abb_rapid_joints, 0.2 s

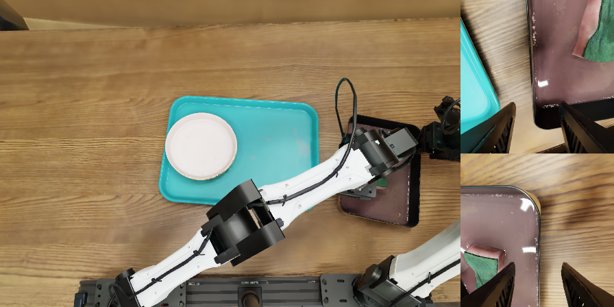R joints -35 119 86 -65 -10 -21, 312 -435 54, 1 19 -98, -24 -95 -19, 45. L joints -63 147 136 -72 6 -51, 221 -225 62, -5 -16 -99, -24 -96 16, 44. Camera 67 37 788, 33 1 -95, -2 -100 -2
T_ROB_R: MoveAbsJ [-35.0,118.8,86.4,-65.0,-10.2,-20.8], vmax, fine, tool0;
T_ROB_R: g_MoveTo 45.3;
T_ROB_L: MoveAbsJ [-62.6,146.9,135.8,-72.4,6.2,-50.6], vmax, fine, tool0;
T_ROB_L: g_MoveTo 43.9;

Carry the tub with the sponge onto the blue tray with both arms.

T_ROB_R: MoveAbsJ [-33.8,119.6,83.8,-61.1,-10.2,-19.9], vmax, fine, tool0;
T_ROB_R: g_MoveTo 44.3;
T_ROB_L: MoveAbsJ [-62.8,147.8,132.7,-70.0,6.1,-51.2], vmax, fine, tool0;
T_ROB_L: g_MoveTo 44.3;
